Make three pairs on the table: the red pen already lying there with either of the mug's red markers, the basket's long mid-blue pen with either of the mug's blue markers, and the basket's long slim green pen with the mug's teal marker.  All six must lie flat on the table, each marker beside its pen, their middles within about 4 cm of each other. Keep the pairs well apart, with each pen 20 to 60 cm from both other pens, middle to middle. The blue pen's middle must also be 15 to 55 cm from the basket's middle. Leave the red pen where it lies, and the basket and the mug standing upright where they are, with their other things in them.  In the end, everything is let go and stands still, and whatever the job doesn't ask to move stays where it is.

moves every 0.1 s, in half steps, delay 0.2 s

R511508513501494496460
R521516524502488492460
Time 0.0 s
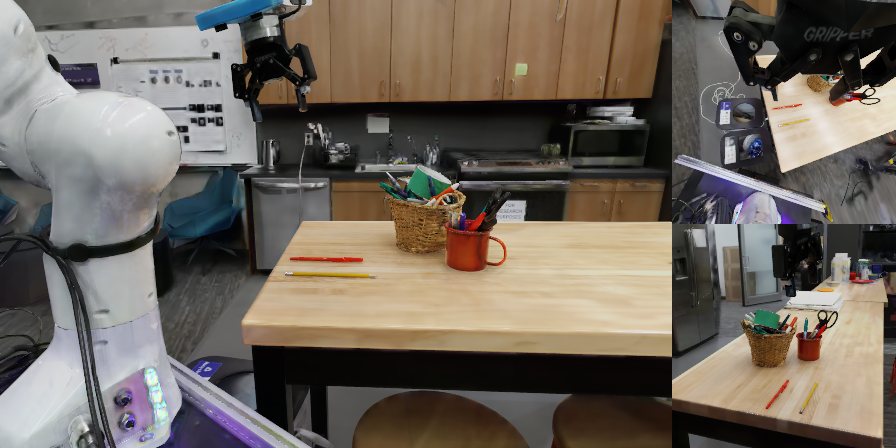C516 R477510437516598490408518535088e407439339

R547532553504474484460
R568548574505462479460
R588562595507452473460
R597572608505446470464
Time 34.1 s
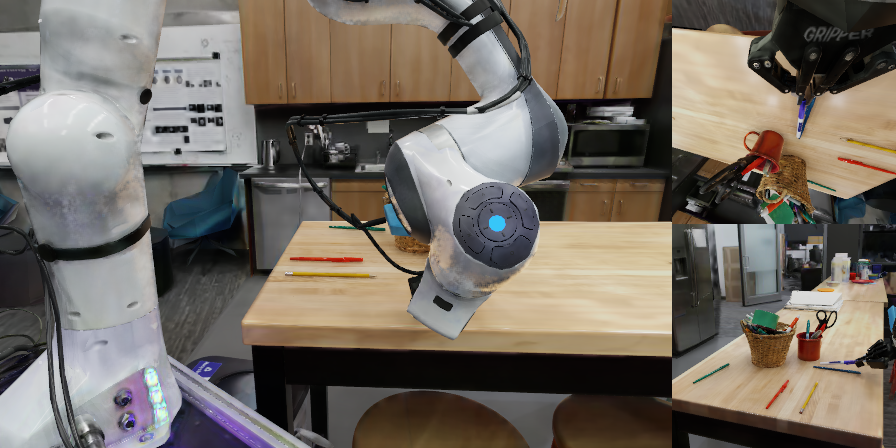C516 R544575405513553584598478498011e470442375

R515506497
R515506497
R515506497
R513508497
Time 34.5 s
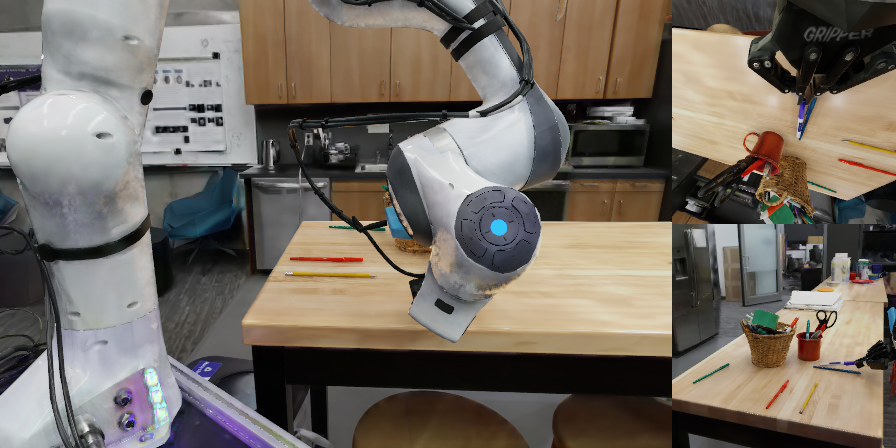C516 R544575406513552584598478498011e471442376

R509508498
R504506499
hold
hold
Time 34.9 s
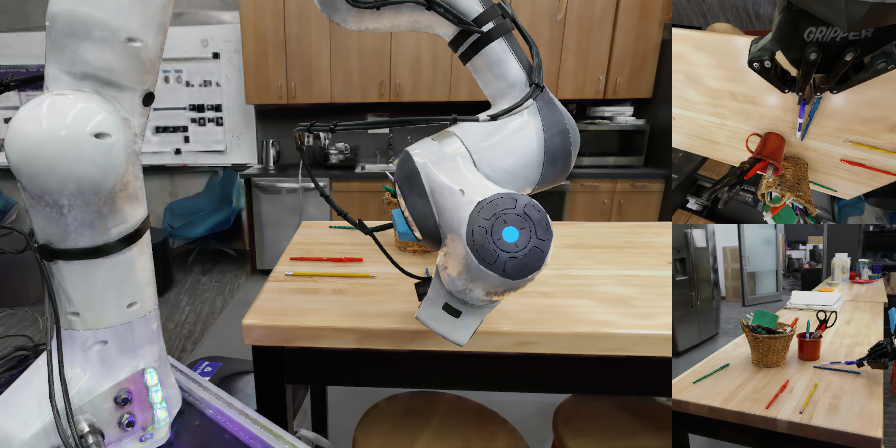C516 R546576405513552585598478499011e473443376

R498496501
R498494501
R498494501
R498496500
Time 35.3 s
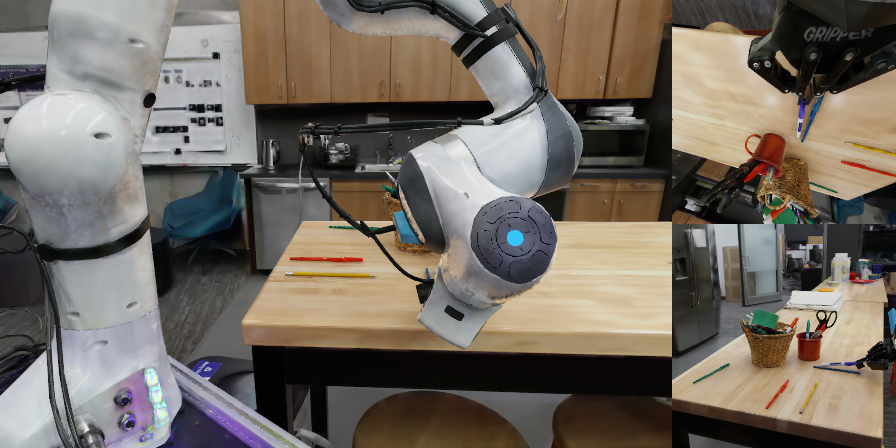C516 R546576405512552585598479499011e474444377

R498496500
R498496500
R498496500
R498494500500500500514
R496494499500500500508
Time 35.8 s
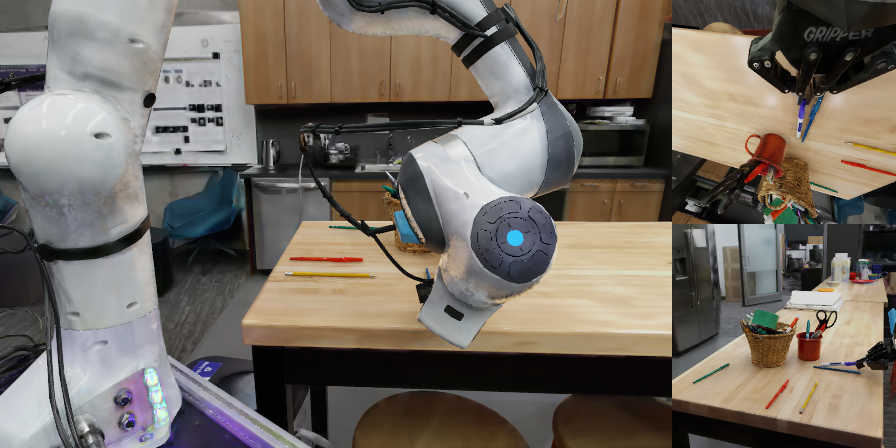C516 R546576405512552585598480499011e474444377

R496496499500500500508
R496498499
R492480490
R492462482
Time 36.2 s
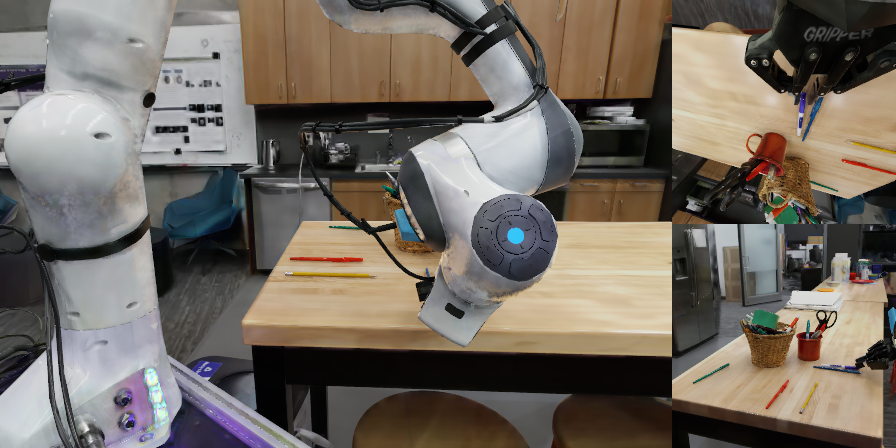C516 R546576405512552585598479498018e473443376

R492430473497498497500
R492404467494496492500
R493406488485486478511
R493422511476478463511
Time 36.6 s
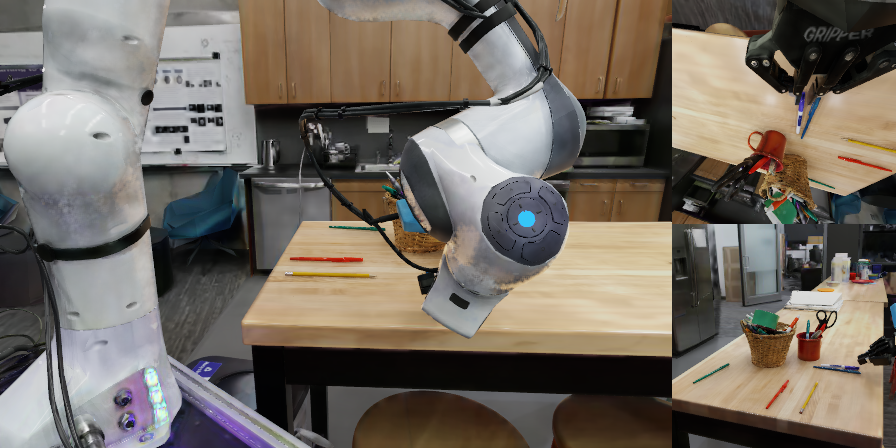C516 R546569403510553584598479502018e468441374

R493442539465466448508
R491458562457456438500
R497466573453450431500
R503466575451446429500
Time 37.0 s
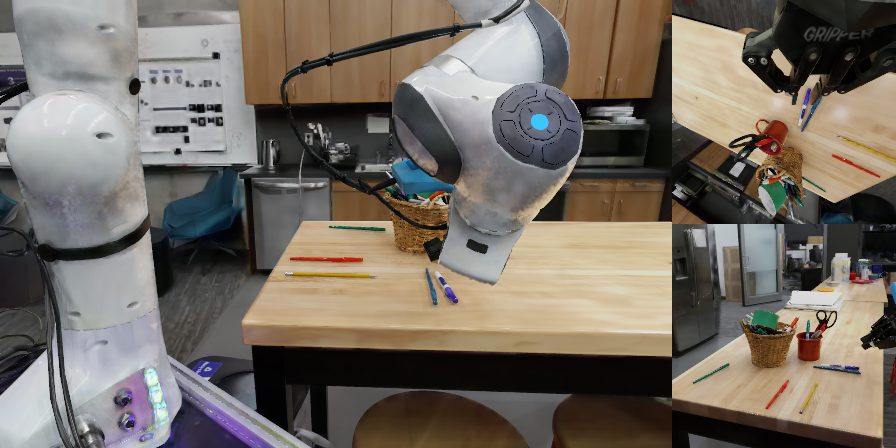C516 R547557405510562578590461519030e455435369

R514466571452446427500
R521466565452444427500
R528466564450444426500
R532468563450444426500
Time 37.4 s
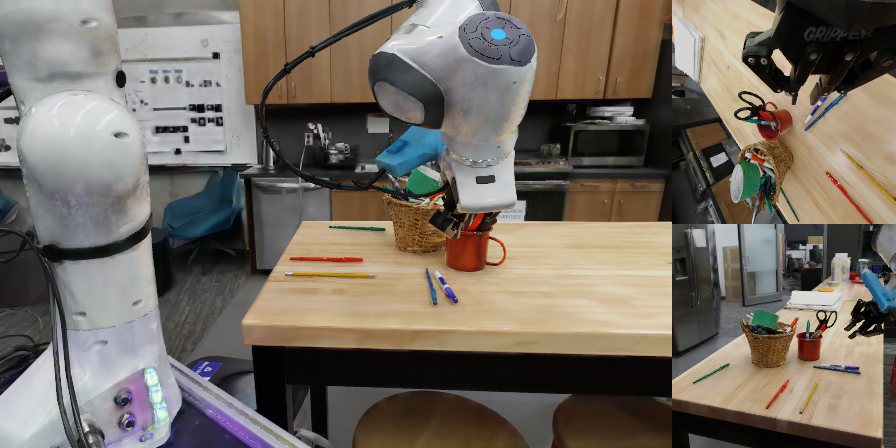C516 R550550416515575565563442552030e446432369

R534470562451446429500
R536472562453446431500
R531480549462456445500
R527486540470464456500
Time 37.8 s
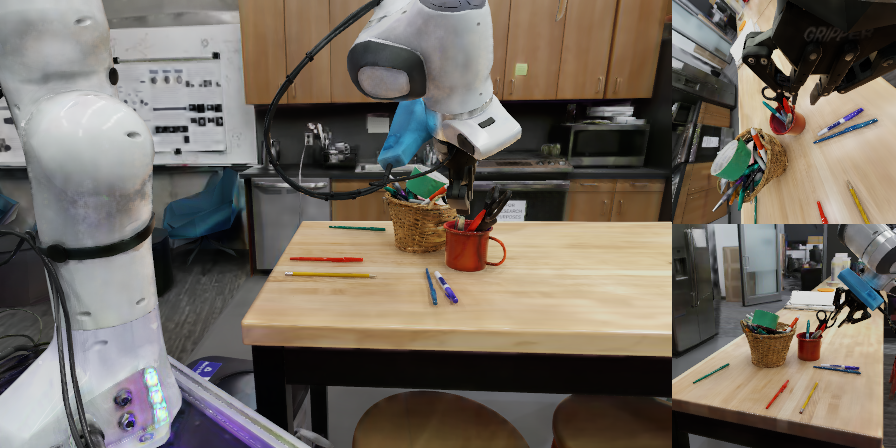C516 R556544426528581551524442578030e442432370

R520496521480476473500
R516504510488484483500
R512510503492490492500
R510512502493494494500
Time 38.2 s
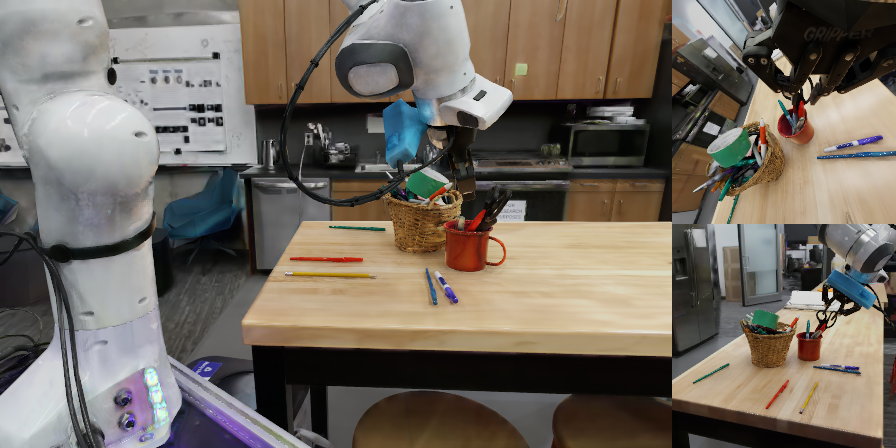C516 R558540430535581547504448586030e441432371

R510512502495496495500
R510512502495496495500
R507514504497496497500
R507514504
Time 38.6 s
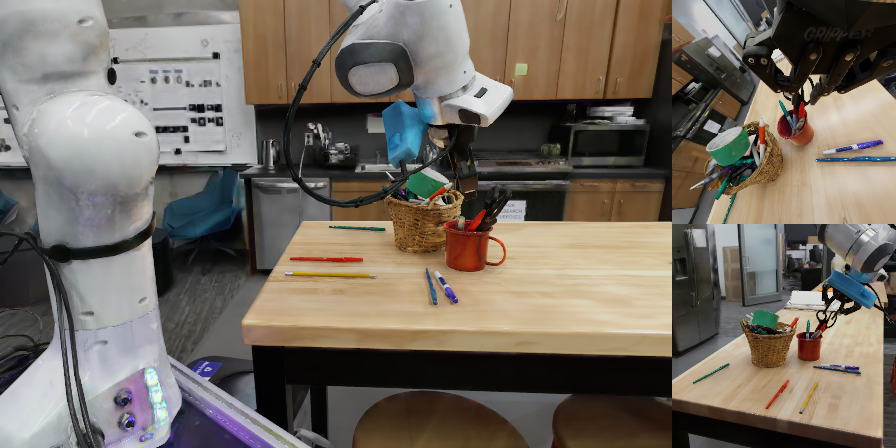C516 R558540430536581546502450586030e441432371

R507510504
R506504501
R504500501
hold
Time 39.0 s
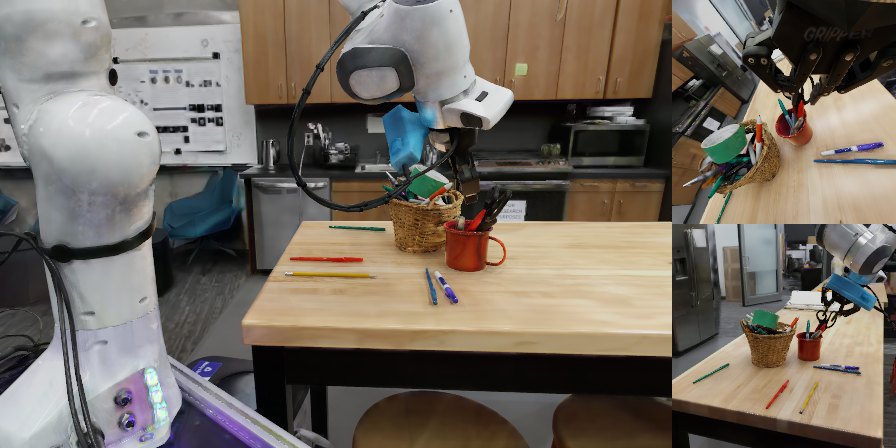C516 R559542431536582546500451587030e442432372

R500496502
R498496501
hold
hold
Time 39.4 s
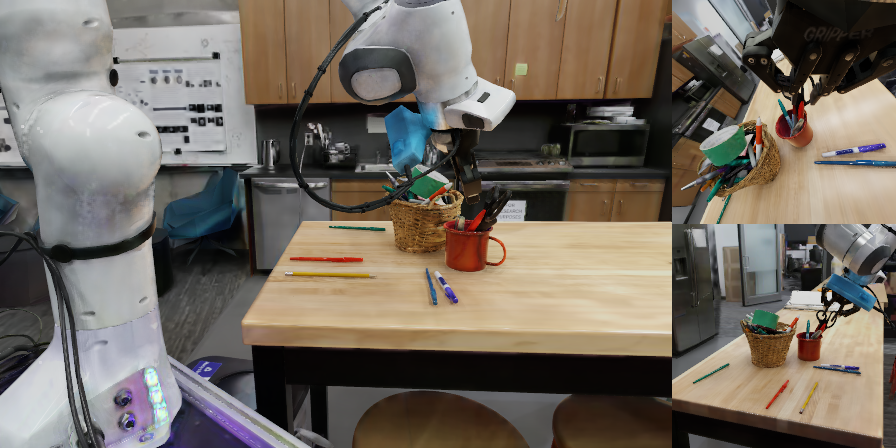C516 R559542431536581546500451587030e443432373

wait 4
R501512502500498500500
R505526505498496500500
R510542511498494500500
R518556512496492499500
R525558514496492499500
R531556518496494499500
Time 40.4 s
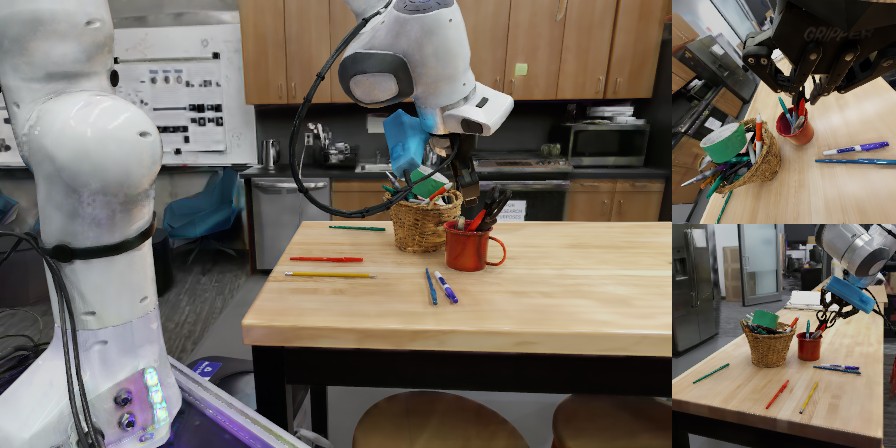C516 R559545432535581547499450587030e445433374

R531548518
R528542519
R523530514
R518520511
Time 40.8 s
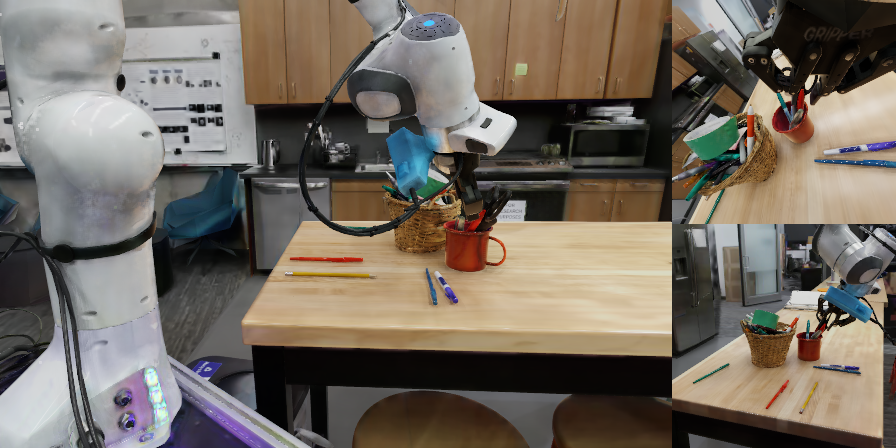C516 R561552434534581547497451587030e450434379

R513510505
R510506502
R508504502
R508504502
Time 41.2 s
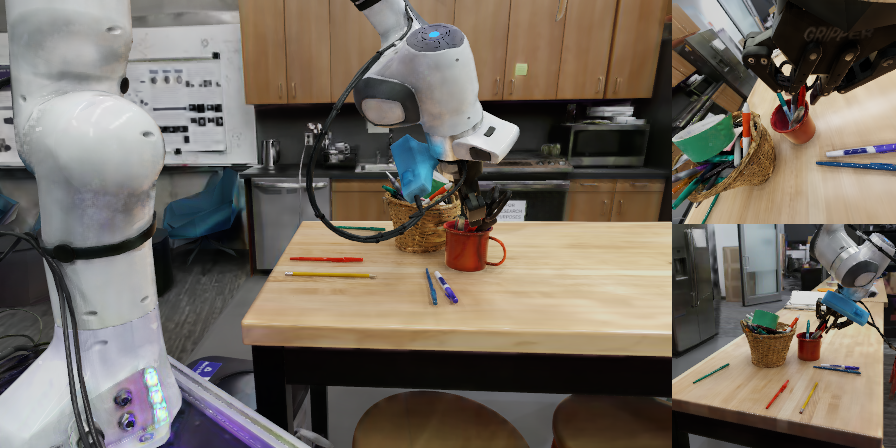C516 R563554435534581547497451587030e453435381

R506506501
R504506501
R502504500
R502502500
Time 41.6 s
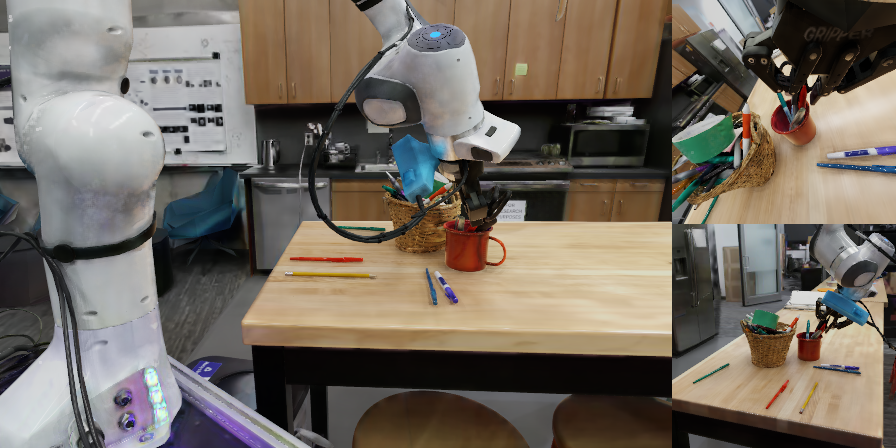C516 R563554435534581547496452587030e453436382

hold
hold
R499498498500500500470
R499498498500500500470
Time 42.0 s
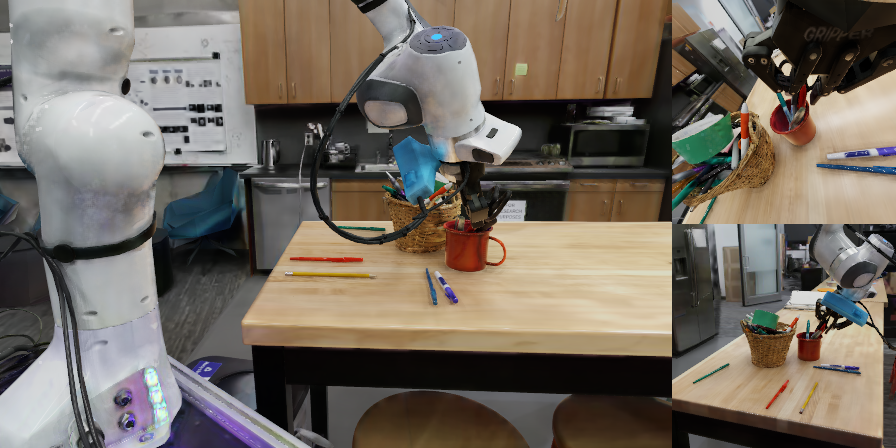C516 R564554436534582547496452587030e454436382

R499498498500500500473
R499498498500500500482
R499498498500500500487
R499498498500500500487
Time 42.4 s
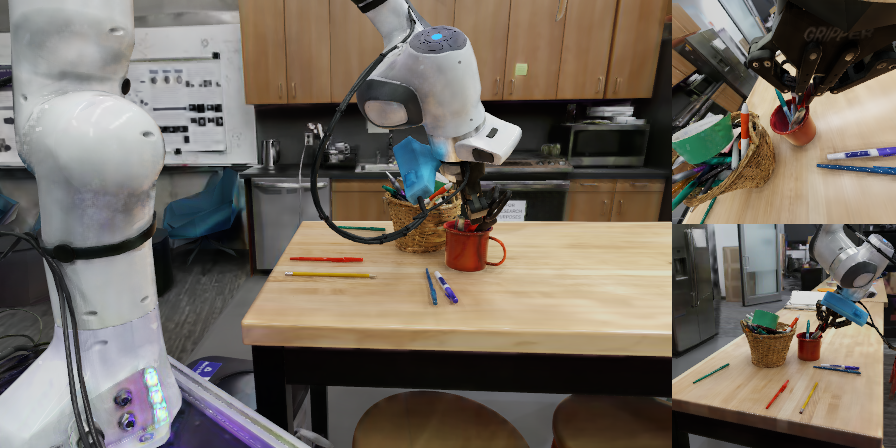C516 R564554436534582547496452587012e454436382

R498484491499502496487
R496468485497504489490
R506438468497504489490
R508412457498504491490
R511392445
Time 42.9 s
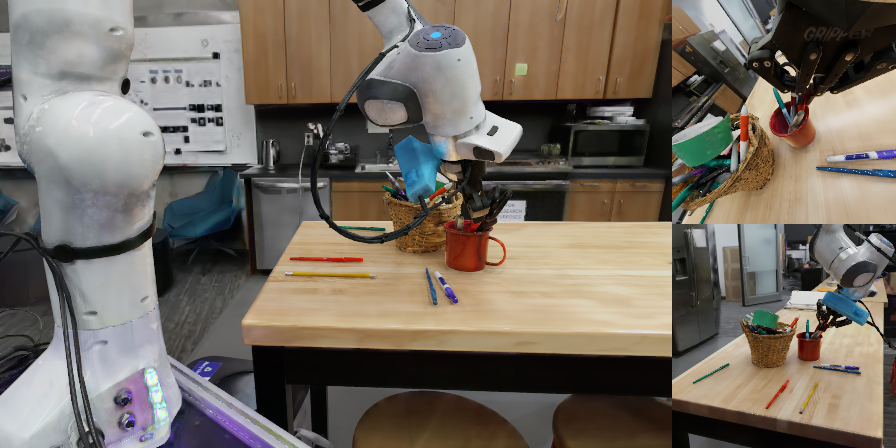C516 R565552434537581545495453588012e452435381

R511384437
R505384437
R502388439503500505490
R498384450502500507490
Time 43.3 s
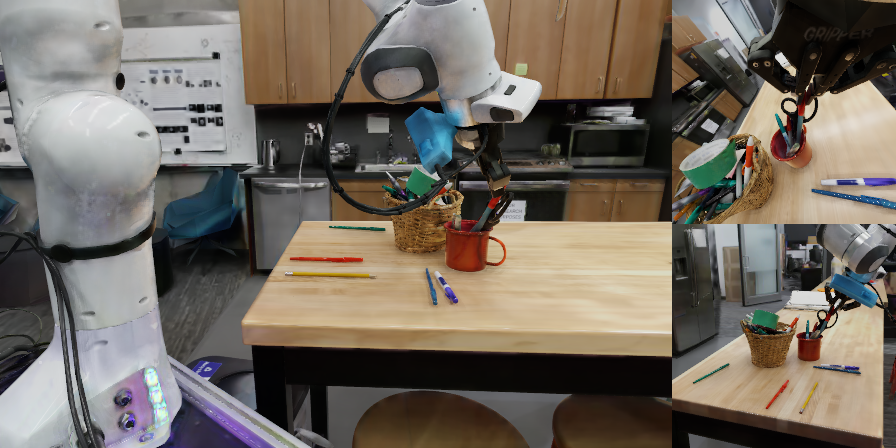C516 R571536426541580544494454589012e446433374

R497376460502500507490
R489388477499494506490
R480404491495488505490
R456452510482472506490
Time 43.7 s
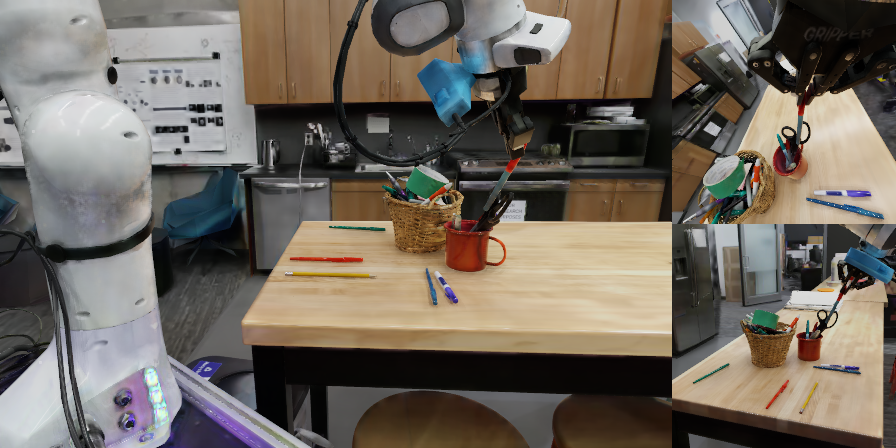C516 R573518419541580544494454589012e439432367

R437494524472456506490
R417530537460440505490
R405548545452428503490
R398554549448420502490
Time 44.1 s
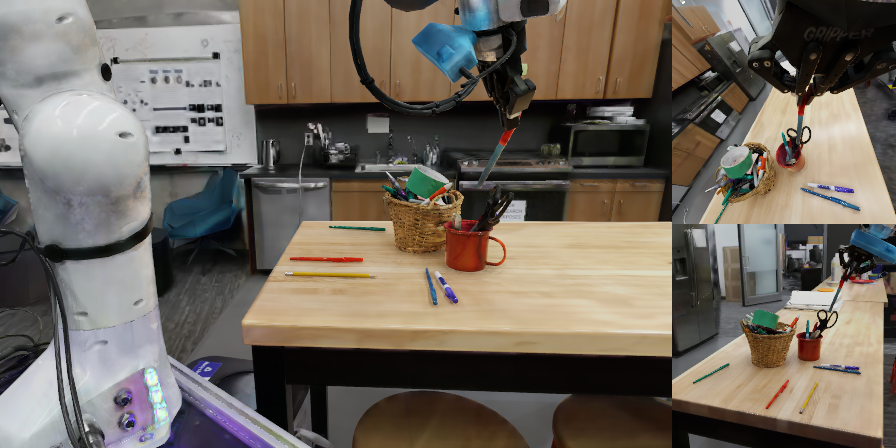C516 R567513421532585542477464590012e434431364

R393556550448418502490
R392556548446416501490
R392556546446416501490
R393558544445416499490
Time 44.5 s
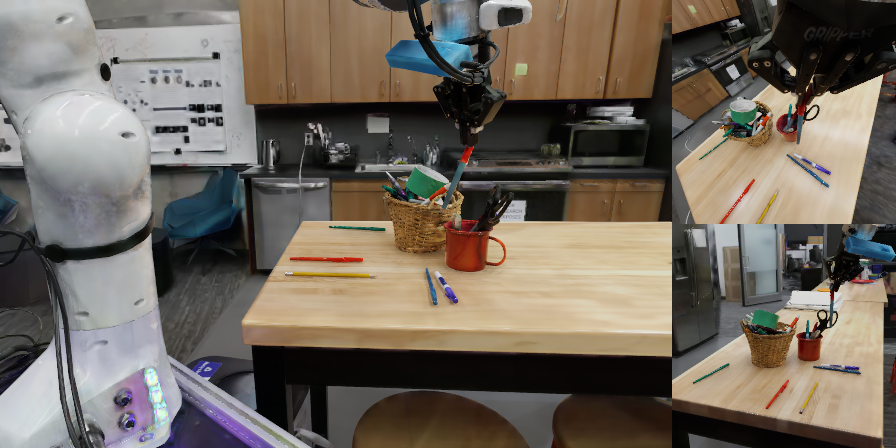C516 R552521429517594529441486580012e434431366

R395560543445416497490
R397562541446416495490
R398562539444416493490
R400560538445416491490
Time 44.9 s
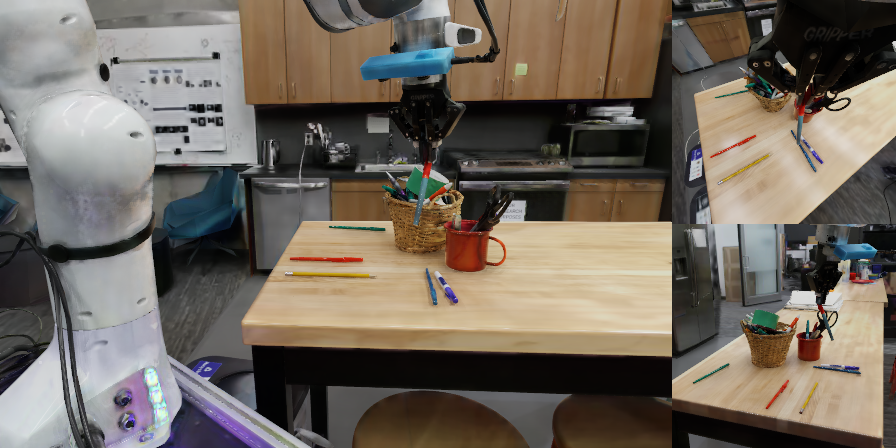C516 R537529437511599508413505549012e433431368

R400558538445416489490
R402556538446416487490
R402556538446416485490
R404554539447416483490
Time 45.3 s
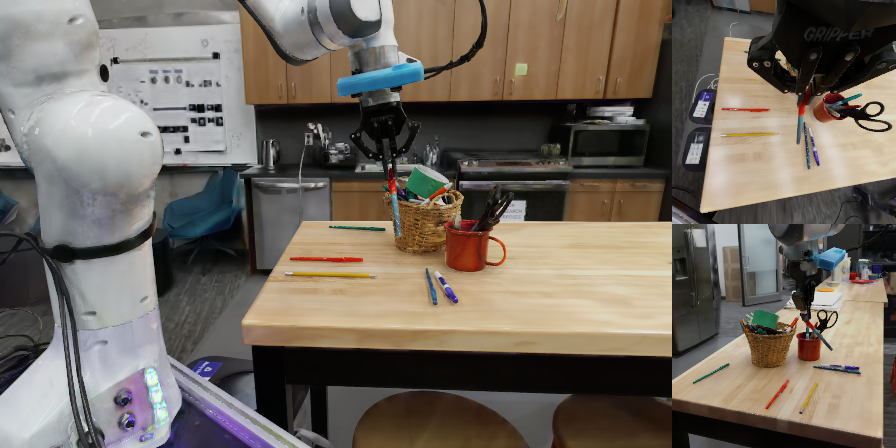C516 R522538445518598488402518505012e433431372

R406554539447416481490
R408552539447416479490
R408552539448416477490
R410550540450416476490
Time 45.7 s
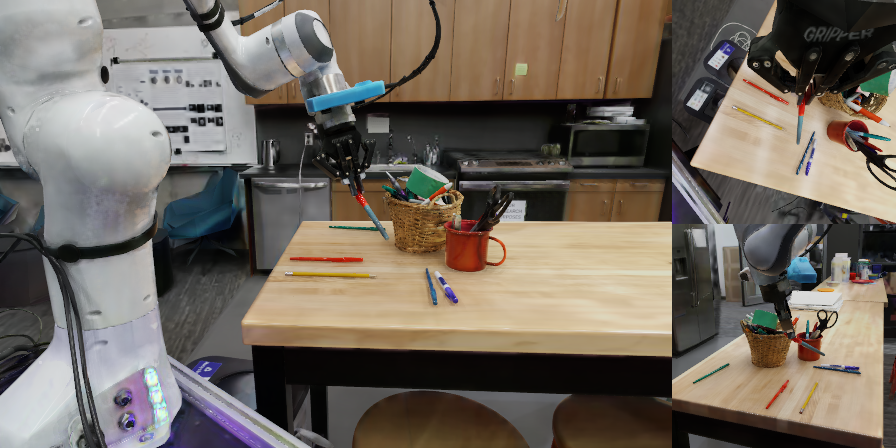C516 R507547452535590474412522458012e433432376

R410550542450416476490
R411550544450416476490
R413550545450416476490
R424558541458426478490
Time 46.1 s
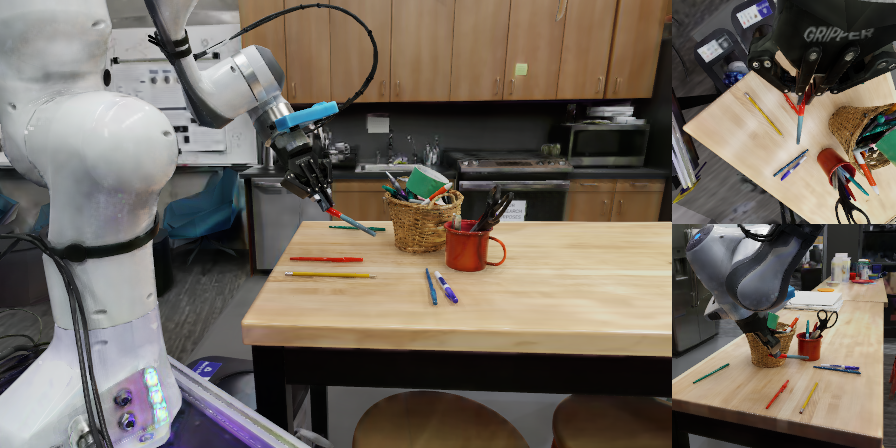C516 R493555459556578474441516421012e433433383

R435566538463436481490
R459574523475458486490
R480582514484476490490
R494574509493490494490
